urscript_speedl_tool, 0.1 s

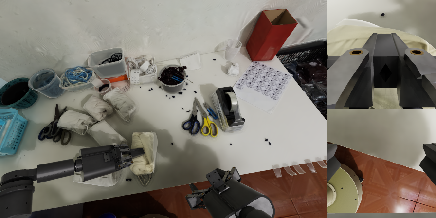R 80 497 26, -17 93 34, 89 0 45, 76. L -147 571 126, 74 60 30, 37 0 -93, 0. Camera 651, -8 87 48, 100 9 0

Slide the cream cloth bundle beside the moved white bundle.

speedl(in_tool([0.000, 0.000, 0.000, 0.00, 0.00, 0.00]), a=5) # right
rq_move(1) # right
speedl(in_tool([-0.029, 0.035, -0.032, -0.06, -0.06, 0.13]), a=5) # left
rq_move(255) # left
